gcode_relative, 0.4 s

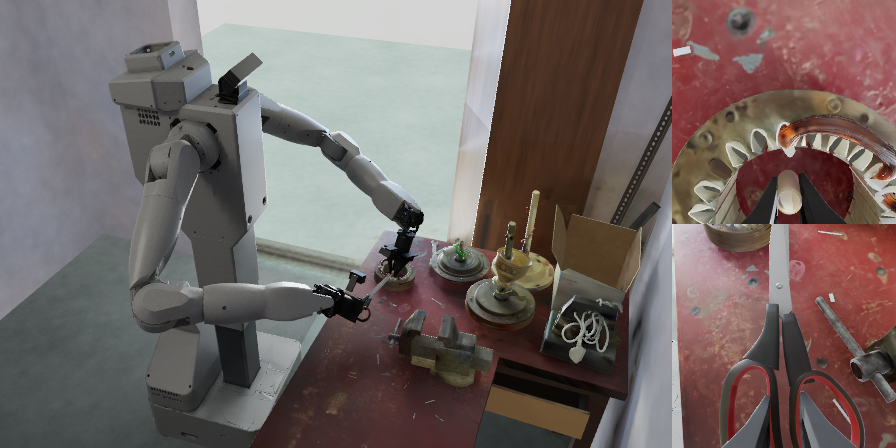R 547 -219 161, 26 68 -69, 94 -34 1, 18. L 587 120 45, -17 -33 -93, -90 44 0, 13. Base. Camera 877 -1489 1365, -25 79 -56, 95 30 0

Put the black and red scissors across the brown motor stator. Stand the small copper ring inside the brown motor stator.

T1 G91 G1 X0.0 Y0.0 Z0.0 A0.0 B0.0 C0.0 S4.6
T2 G91 G1 X-1.0 Y-0.1 Z-12.2 A0.0 B0.1 C-0.1 S0.0
